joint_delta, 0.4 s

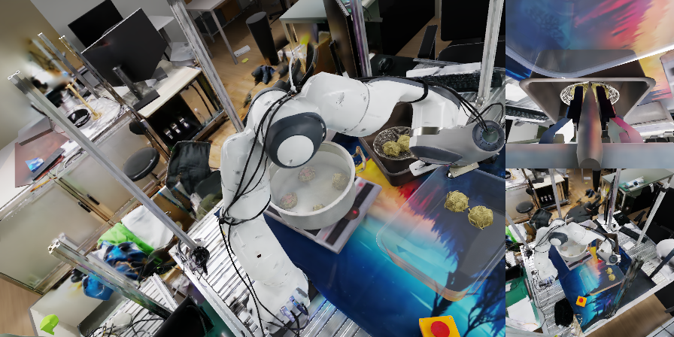R joints -16 21 -11 -117 52 127 -78, 574 -175 151, 28 50 -82, -87 50 1, 12. Camera -93 -518 1006, 26 70 -66, 69 -62 -38

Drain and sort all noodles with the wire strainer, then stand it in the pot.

R548390489432421549642488
